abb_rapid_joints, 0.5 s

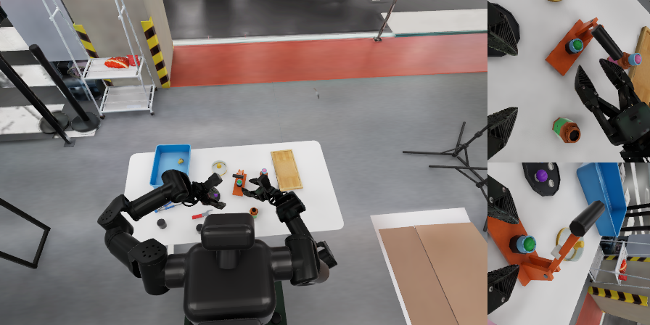R joints -7 -26 19 -105 -13 35 25, 522 -91 73, 62 60 -50, 70 -72 0, 54. L joints -60 48 -66 -119 71 66 4, 415 41 134, 24 -49 -84, -89 -45 0, 67. Camera -188 -29 1405, 54 -4 -84, -6 -100 1
T_ROB_R: MoveAbsJ [-7.2,-25.9,18.6,-104.9,-13.4,34.6,25.2], vmax, fine, tool0;
T_ROB_R: g_MoveTo 54.2;
T_ROB_L: MoveAbsJ [-60.3,47.6,-66.0,-119.3,70.9,65.8,3.5], vmax, fine, tool0;
T_ROB_L: g_MoveTo 67.1;

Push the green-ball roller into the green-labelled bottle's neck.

T_ROB_R: MoveAbsJ [-7.2,-25.9,18.6,-104.7,-13.3,34.5,25.2], vmax, fine, tool0;
T_ROB_R: g_MoveTo 54.6;
T_ROB_L: MoveAbsJ [-87.5,49.0,-101.5,-127.2,27.9,58.6,-47.3], vmax, fine, tool0;
T_ROB_L: g_MoveTo 67.8;
